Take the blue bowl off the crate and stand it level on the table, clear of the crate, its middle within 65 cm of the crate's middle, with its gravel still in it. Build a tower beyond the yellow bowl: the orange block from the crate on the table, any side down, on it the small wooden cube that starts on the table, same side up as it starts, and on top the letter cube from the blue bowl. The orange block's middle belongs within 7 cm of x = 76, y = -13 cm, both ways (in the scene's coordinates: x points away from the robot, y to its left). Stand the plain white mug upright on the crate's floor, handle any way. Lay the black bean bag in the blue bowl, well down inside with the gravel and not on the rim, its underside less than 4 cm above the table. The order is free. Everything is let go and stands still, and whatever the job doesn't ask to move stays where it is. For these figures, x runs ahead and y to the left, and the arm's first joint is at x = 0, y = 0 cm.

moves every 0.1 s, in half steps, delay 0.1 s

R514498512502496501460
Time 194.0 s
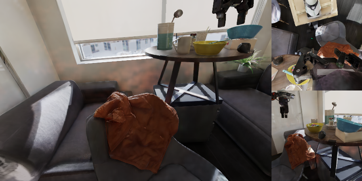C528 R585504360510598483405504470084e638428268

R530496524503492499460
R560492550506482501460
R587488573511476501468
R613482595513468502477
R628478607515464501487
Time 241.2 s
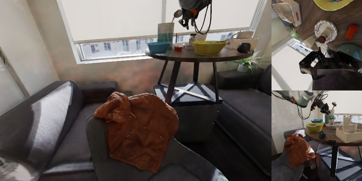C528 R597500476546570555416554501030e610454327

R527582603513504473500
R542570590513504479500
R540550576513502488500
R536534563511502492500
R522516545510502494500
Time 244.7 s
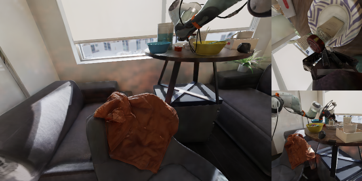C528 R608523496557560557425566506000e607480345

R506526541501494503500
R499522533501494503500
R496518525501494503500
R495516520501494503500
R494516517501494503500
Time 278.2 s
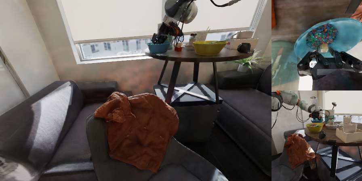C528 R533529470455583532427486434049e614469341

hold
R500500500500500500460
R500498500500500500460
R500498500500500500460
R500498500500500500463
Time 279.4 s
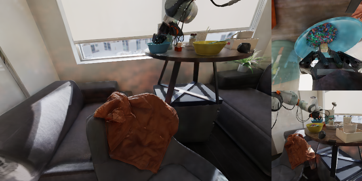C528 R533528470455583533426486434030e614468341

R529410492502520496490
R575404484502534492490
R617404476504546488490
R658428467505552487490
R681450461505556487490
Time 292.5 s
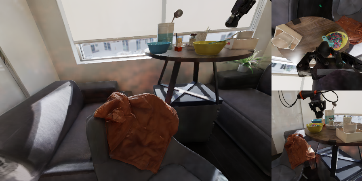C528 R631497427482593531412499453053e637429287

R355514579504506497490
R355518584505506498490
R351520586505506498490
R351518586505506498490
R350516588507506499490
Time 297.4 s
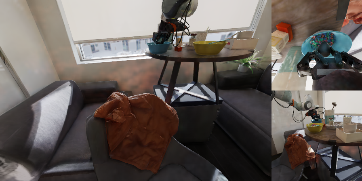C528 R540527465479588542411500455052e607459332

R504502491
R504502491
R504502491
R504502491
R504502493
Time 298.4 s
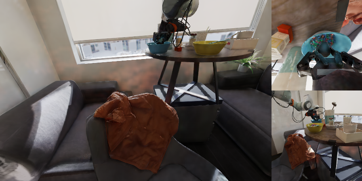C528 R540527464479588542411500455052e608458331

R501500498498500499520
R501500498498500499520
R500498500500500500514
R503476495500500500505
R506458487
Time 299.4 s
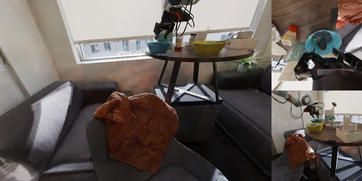C528 R543513459479589542411500455072e610452326

R520438456
R512470472
R505490485
R501500494
hold
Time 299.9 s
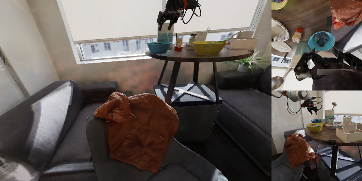C528 R546502453480589541411501455072e613445319

hold
R496494503
R496494503
R496494503
R496496503
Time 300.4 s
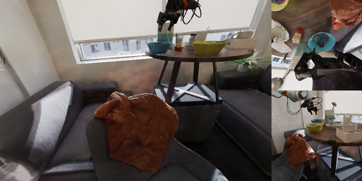C528 R546503452480589541411501455072e613445319

R496498503
hold
hold
hold
hold
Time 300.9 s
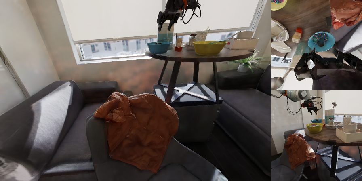C528 R546502453479589541410500455072e614445319

hold
hold
hold
hold
hold
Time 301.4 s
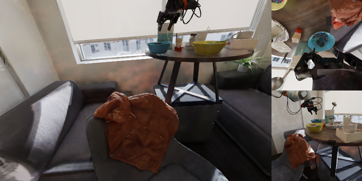C528 R546502453479589541410500455072e614445319

hold
hold
hold
hold
hold
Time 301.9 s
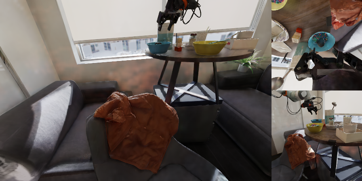C528 R546503453479589541410500455072e614445319

done
